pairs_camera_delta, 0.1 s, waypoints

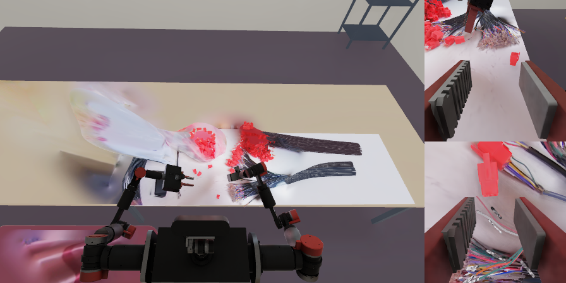R 148 216 1418, -12 20 97, 96 -22 17, 28. L -119 231 1300, 92 23 33, 0 82 -57, 34. Camera 1331, 2 -57 -82

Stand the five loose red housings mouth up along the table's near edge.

R: position x=+3 y=-4 z=-2 rotation rx=+0.3 ry=-2.2 rz=-2.6 | L: position x=-1 y=+0 z=+1 rotation rx=-0.2 ry=-0.3 rz=+0.1 grip=-1
